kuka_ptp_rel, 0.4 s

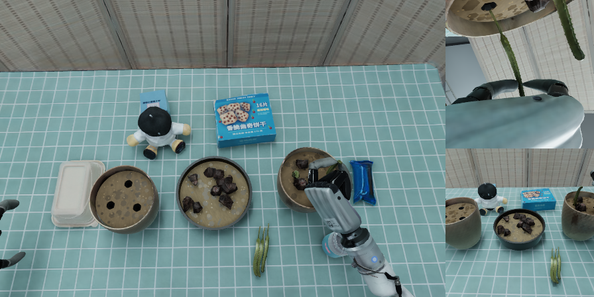R joints 12 -101 36 -63 -133 75 -69, 447 -265 227, 90 -41 -14, 43 84 32, 4, tips 2 109 111, -8 119 139, -13 84 77, -31 89 70, -47 89 61. L joints -7 -65 -4 -90 87 83 7, 334 414 173, 46 -36 -81, 88 4 48, 96, tips -1 70 144, 10 156 152, 17 85 87, 30 82 75, 47 84 65. Camera 220 -23 861, 39 0 -92, -3 -100 -1

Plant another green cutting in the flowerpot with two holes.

R: PTP_REL {A1 1.07, A2 -3.01, A3 -0.60, A4 6.18, A5 -0.69, A6 3.09, A7 1.47}
R: GRIP(0.0)
L: GRIP(95.2)
